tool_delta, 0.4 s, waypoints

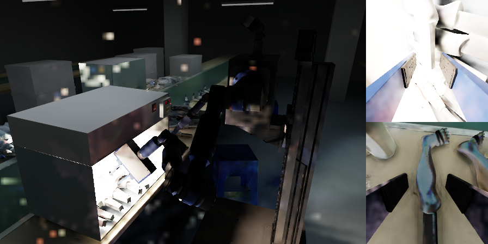R -51 615 1508, -62 77 17, 26 -1 96, 64. L -269 562 890, -66 70 25, 64 71 -28, 41. Camera 653, 0 34 94, 100 0 0

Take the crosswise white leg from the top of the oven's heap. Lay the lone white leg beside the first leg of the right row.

R500500505500500500436 L501498503500500500459
